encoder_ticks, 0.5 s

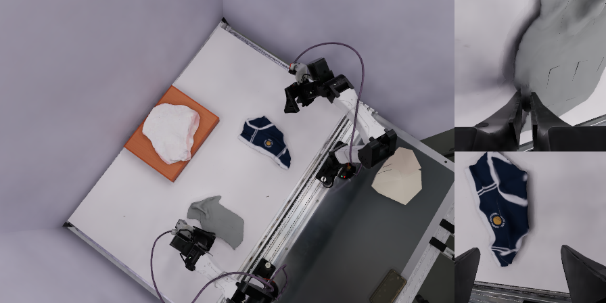R joints -26 79 71 -57 -28 -1, 290 -356 176, 53 26 -81, -20 -89 -42, 83. L joints 2 93 53 -42 20 -7, 261 251 31, 15 -35 -93, 11 -93 36, 9. Camera 263 128 1394, 10 -15 -98, -82 -57 0
1754,2952,2856,1397,1735,2042,83,2074,3102,2651,1569,2281,1973,9

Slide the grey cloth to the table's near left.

1754,2952,2856,1397,1735,2042,84,2130,3077,2654,1570,2325,2014,0
